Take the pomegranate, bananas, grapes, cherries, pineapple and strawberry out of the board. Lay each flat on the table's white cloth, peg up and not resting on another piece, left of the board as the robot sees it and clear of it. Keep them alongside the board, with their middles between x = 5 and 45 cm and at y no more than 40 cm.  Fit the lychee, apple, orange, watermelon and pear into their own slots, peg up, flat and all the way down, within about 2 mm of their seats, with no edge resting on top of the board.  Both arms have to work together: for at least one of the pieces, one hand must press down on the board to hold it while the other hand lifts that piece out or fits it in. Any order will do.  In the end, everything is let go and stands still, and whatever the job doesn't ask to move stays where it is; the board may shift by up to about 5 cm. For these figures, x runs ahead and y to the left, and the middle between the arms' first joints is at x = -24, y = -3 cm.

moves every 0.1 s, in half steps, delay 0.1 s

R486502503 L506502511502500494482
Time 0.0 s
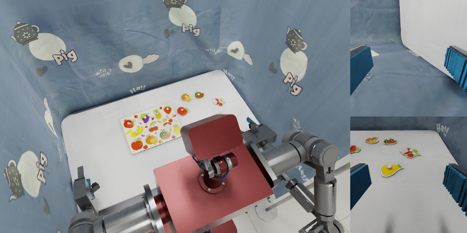C558 R584752399463537585592501540074e633715274 L405747330464537586513593466074e476722218

R469500507500496500500 L513502525505500489482
R436502513498492499500e509540541 L526504552508498475493
R409504516496490498500 L537506574511496463500
R383504521496486494460 L545506599514494452500e505548597
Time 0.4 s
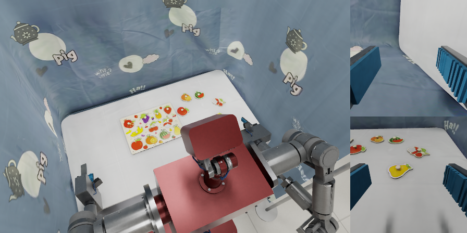C558 R575753401461539583591503542074e631721279 L408749337468538587527591470058e478726226

R365508522493484495460 L554508616513494443500e499546608
R357506525495484496460e458584621 L559508624511494442500
R359506526495484496461e449572628 L559508624512492440500
R363506527496484494477 L561506625510492439500e500510608
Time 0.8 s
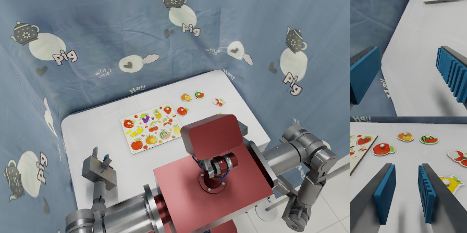C558 R547756404453546576586502552012e623737299 L419752361479542588565573480057e481734250

R361506527496484494500 L559506624507492440500e473518586
R363502523497484497500e421526612 L559506624504492443500
R372502522497486497500e431512614 L560506622502492442500
R402504522498488495500 L556504614501492446500e461504577
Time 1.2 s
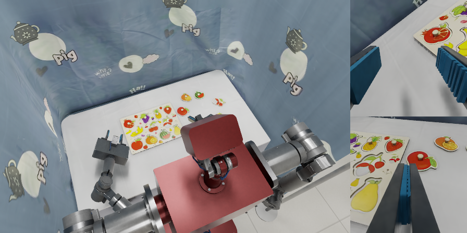C558 R518759408447551567579502561000e607745320 L431756386492546589593536490057e478736270

R426504517499492497500 L549504605499492450500e461500573
R459508509 L536506580498494464500
R482510506e509498536 L528506557499496476500
R494506504e517500537 L516508530501498487500e474508511
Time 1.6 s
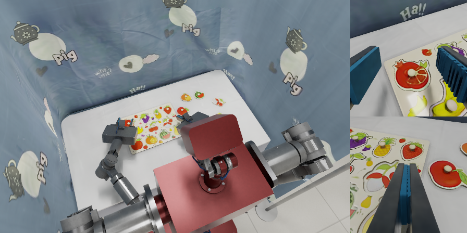C558 R505762411445554564577502564000e599745331 L441758405503548588600504495057e472735284

R500502506 L508510512e466518492
R500500504 L503508503
R500496504 L506504502
R498496504 L504500502
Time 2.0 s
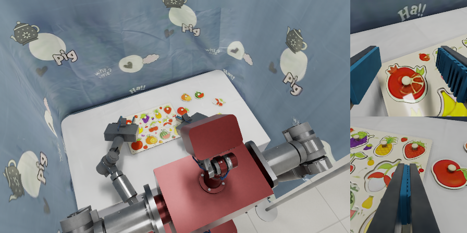C558 R505763411445553564576502564000e601745334 L441760408503548588600500496057e468737285

R498496504 L504498502e483508495
R498496504e504500512 L504498502e483508495
L504498502
L504498502
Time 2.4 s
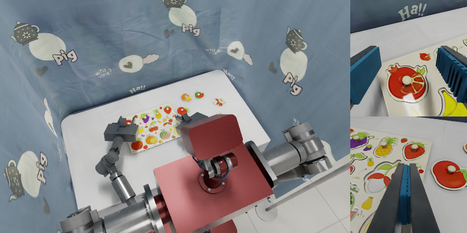C558 R505763411445553564576502564000e601745335 L441760408503547588600500496057e466738284

hold
hold
hold
R500504500 L500502500501500498483
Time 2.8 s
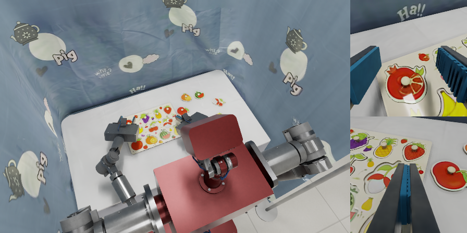C558 R505763411445553564576501565000e601745335 L442760408504547588600500496057e466738284

R497508501 L497504501501500498483
R497518501 L496512500500500500494
R496524500 L494518500e458518487
R497528501 L494520500e450522484
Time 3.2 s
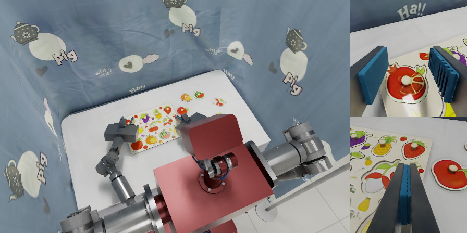C558 R505765412445553565577501564000e602745335 L441761409504547588600499496042e465739284

R497530501e510500506 L496524500
R500524500e511500509 L498520499
R500518500 L500514500
R502514501 L500508500e473508493
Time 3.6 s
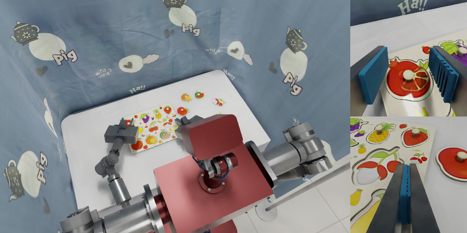C558 R504771411445553564577501564000e603745336 L441765409504547588600500496041e459741281

R503512499 L500504500e469510491
R504510500
R504510500
R504510500
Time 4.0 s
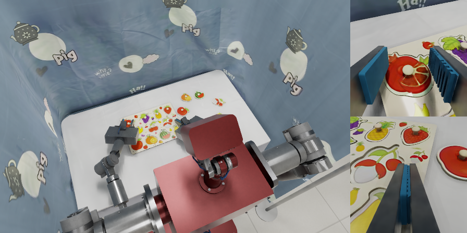C558 R504772412444552565576501565000e604745335 L441767408504548588600500496041e455742280

R504510500
R503506499 Le482504497
R503504499 Le482504497
R503504499
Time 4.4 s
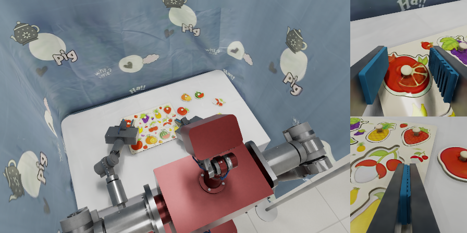C558 R504772412443551565576501565000e605745335 L441767408504548588600500496041e454743279

R502504501
R502504501
R503504499
R503504499
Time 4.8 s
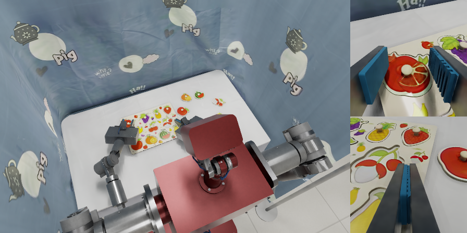C558 R504772412443551565576501565000e605745335 L441767408504548588600500496041e453743279

R501504498
R503504499
R502504501
R502504501
R503504499
R503504499
R502504501 L499504502501500503484
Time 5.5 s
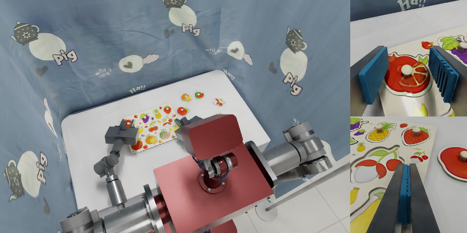C558 R504772412443551565576501565000e605745335 L441767408504547588600500496041e453743279

R503504499 L497508501502500505484
R503504499 L497514501502500505493
R502504501 L499516502
R503504499 L500512500
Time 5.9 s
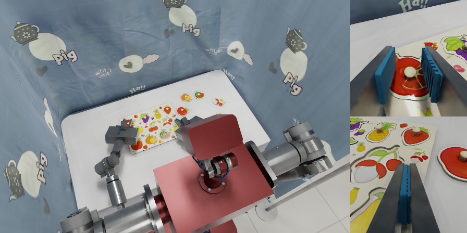C558 R504772412443551565576501565000e605745335 L440768409502546589600502496026e452743279

R503504499 L500508500
R502504501 L500504500500500500474e486502496
R502504501 L500502500500500500474e488502497
R503504499 L500502500499500502489
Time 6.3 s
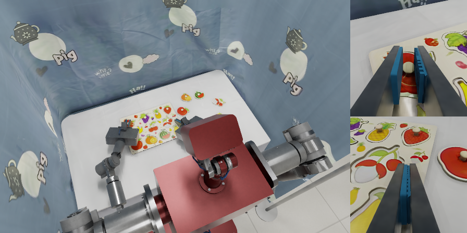C558 R504772412443551565576501565000e605745335 L440770409502546589600502496011e451744278

R503504499 L500502500499500502489
R503504499 L500500500500500500489
R503504499
R502504501
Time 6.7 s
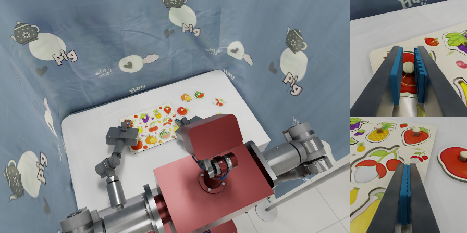C558 R504772412443551565576501565000e605745335 L440770409502546589600502496011e451744278

R502504501 L500496500
R501504498 L501494498
R503504499 L500484500
R502504501 L500474500
R503504499 L500474500
R503504499 L500478500
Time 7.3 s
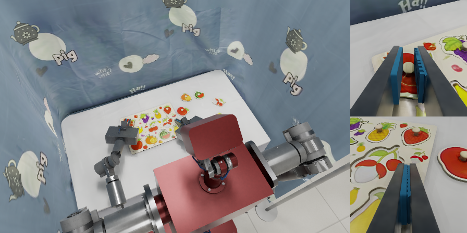C558 R504772412443551565576501565000e605745335 L440766409502546589600503496011e451743278

R503504499 L500488500e489502500
R502504501 Le487502499
R502504501
R503504499
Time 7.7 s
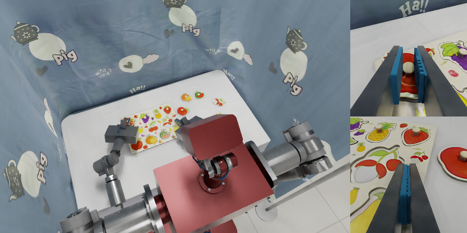C558 R504772412443551565576501565000e605745335 L440764409502546589600502496011e451743279

R503504499
R502504501
R503504499
R503504499
R502504501
R502504501
R503504499
R501504498
R503504499
R500498500 L489498495500498500490
R497494501 L478494491500494500490
R498488499 L454490476500486500490
R500482500 L432488465500480500490
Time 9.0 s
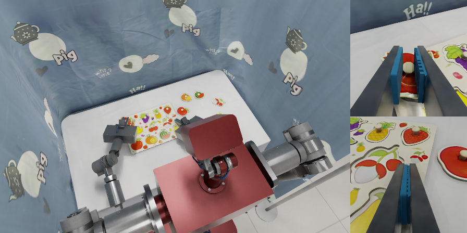C558 R504772412444552565576501565000e604745336 L437762408499545589600503500011e451744278

R501470503 L408494455499474502490
R501456507498502499500 L392498447499468502490
R508458527493512495540 L398506449500470500490e534496486
R515462547489522491540 L411512454500474500490e534494492
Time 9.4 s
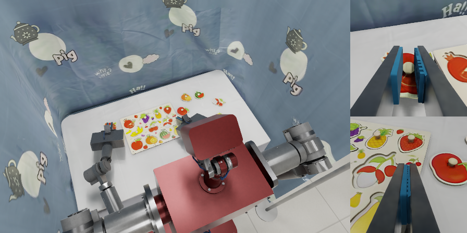C558 R506767413447555565578500563009e602744338 L417761398481545587598504520011e453744273

R522478568485532489529 L438520468499482497490
R526492582480538490508e427468571 L457524478500488500490
R521504569483532493500e450468572 L480528490500494500490
R515508552489522495500 L494530498
